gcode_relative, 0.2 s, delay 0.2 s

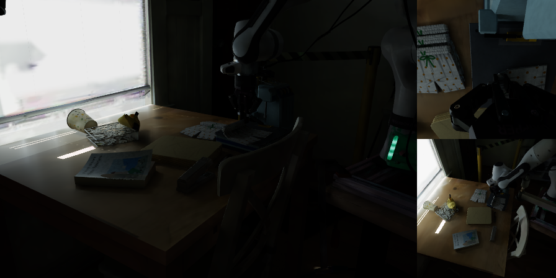R 480 220 89, 0 -1 -100, -98 -19 0, 16. Camera -438 1104 449, 75 -58 -33, -62 -79 0

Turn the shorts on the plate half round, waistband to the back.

G91 G1 X0.1 Y0.1 Z-0.5 A0.0 B0.0 C0.0 S0.2
